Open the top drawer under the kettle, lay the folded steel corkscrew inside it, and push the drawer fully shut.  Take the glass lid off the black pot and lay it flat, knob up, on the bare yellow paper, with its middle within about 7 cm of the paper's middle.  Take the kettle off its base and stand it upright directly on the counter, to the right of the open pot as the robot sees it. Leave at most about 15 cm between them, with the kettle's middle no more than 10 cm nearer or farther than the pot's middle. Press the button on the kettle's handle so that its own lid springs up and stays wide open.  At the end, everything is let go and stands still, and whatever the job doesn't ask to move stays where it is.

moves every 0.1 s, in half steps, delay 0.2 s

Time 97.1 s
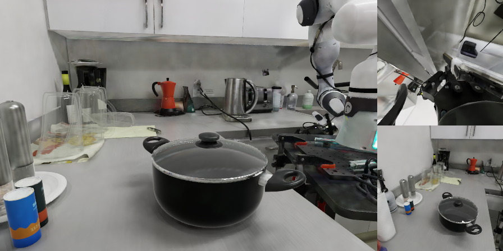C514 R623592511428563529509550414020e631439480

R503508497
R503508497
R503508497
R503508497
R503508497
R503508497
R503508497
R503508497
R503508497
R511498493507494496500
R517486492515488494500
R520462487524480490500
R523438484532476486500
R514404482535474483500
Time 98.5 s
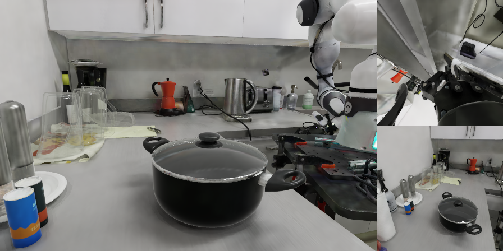C514 R624593511428564528515554417020e631438479

R502372481537474481500
R477346483539472483500
R461366491529480491500
R450360489529480491500
R439366486530476489500
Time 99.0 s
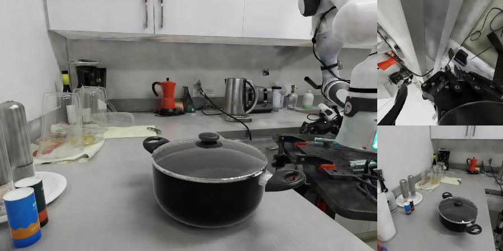C514 R630582507432568528538564433020e630428475

R430366482534470486500
R406386485532470486500
R386406488528470487500
R389430489522474491500
R384448495520478491492
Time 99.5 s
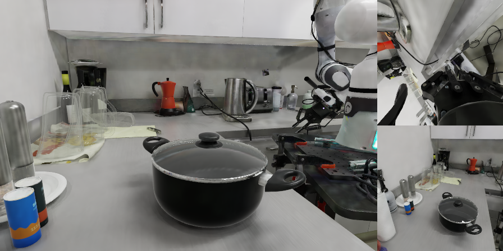C514 R623567505436572527557567453020e624412462

R383460499520480491492
R381466499520480491494
R377468500520478491500
R377468500520478491500
R377468502519478492500
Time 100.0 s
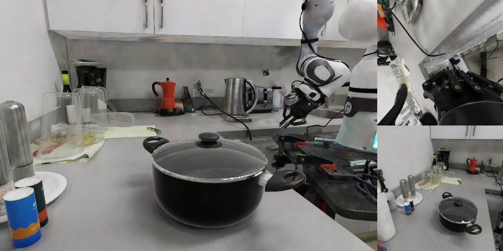C514 R606564504440577522572564471011e616406455

R377468502519478492492
R378470506519478492492
R379470510521480493495
R380480514520478491500
R381490518519476492500
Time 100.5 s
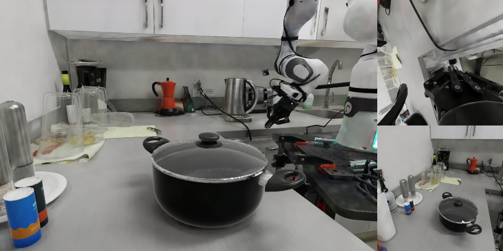C514 R588564502446582518582556491003e607405451

R390498520517478492500
R400522528515478492490
R413538531513480493497
R423548532511482493498
R431546531509486496500
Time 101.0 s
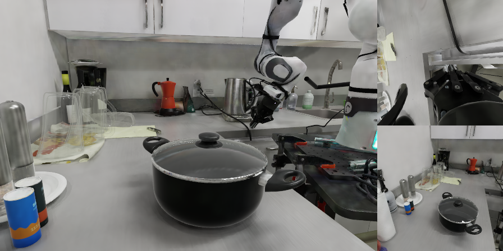C514 R572565504451585517587548511002e599407449

R439540527508490498500
R444530524506492501500
R447522521507494503500
R451514518505496503500
R452508515505498505500
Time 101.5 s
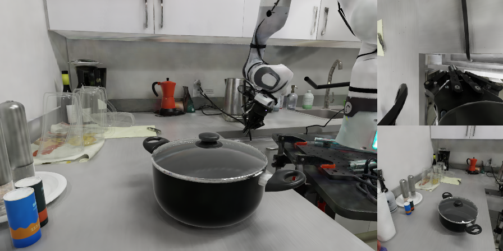C514 R566574508455588516588541523000e591415454

R452504513503500505500
R453502511503500505500
R453502509503500505500
R454500507503500505500
R458496504501500506500
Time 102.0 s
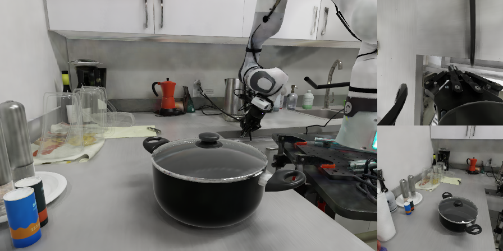C514 R563578511457589516588538527000e588419456

R462492503502502508500
R463488500502502508500
R463486500500504508500
R463486500500504510500
R469486499500504508500
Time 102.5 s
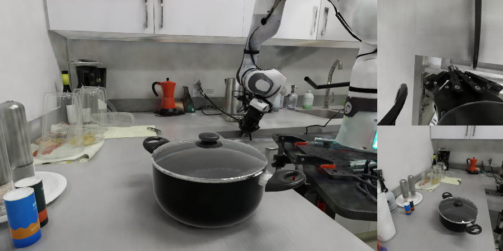C514 R562580512458589515588537529000e587421456

R479488499499504506500e496494491
R487490499
R494490499
R498490500
R502492501
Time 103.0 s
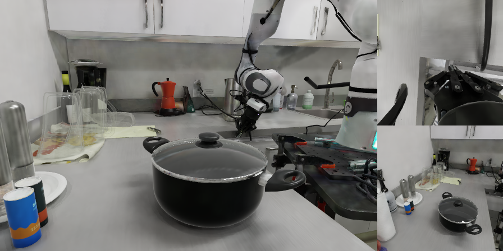C514 R558579512456588516588539528000e586421456

R502494500
R503496495
R503498493
R502498491
R503498493
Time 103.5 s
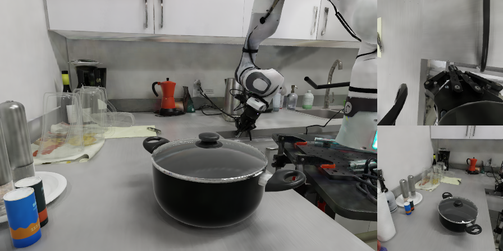C514 R558578513455588517587540527000e586420455

R503498495
hold
hold
hold
R499518502
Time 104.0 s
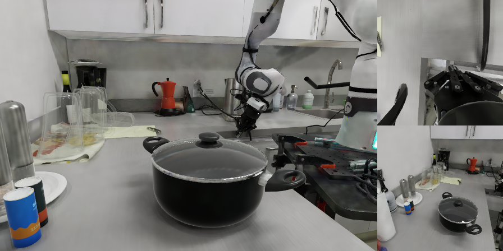C514 R558578512455588516588540527000e586420455

R499538504
R499556506
R500572508
R501564514
R500552516
R503538497505492488500
